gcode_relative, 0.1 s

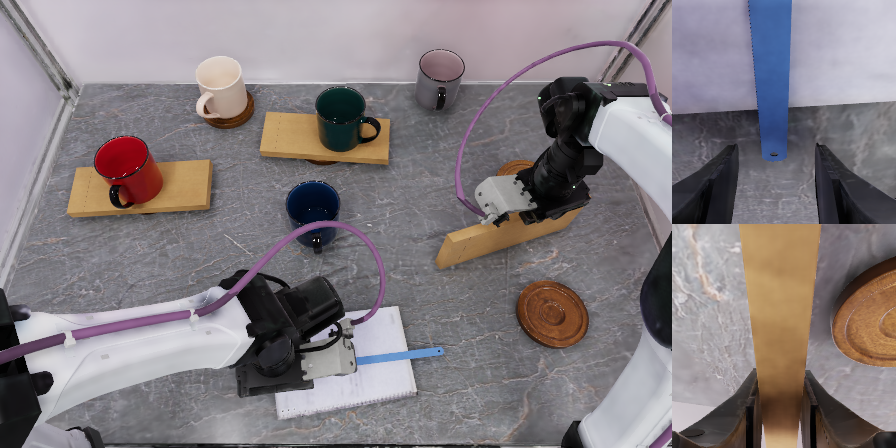R 382 -344 84, 0 -2 -100, 95 32 -1, 16. L 143 117 19, 0 1 -100, -99 -12 0, 35. Camera 1 -5 718, 49 0 -87, 0 -100 -1

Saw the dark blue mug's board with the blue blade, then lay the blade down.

T1 G91 G1 X0.1 Y0.5 Z3.8 A0.2 B-0.3 C0.2 S0.0
T2 G91 G1 X-1.0 Y2.9 Z4.8 A0.9 B0.5 C0.0 S36.4
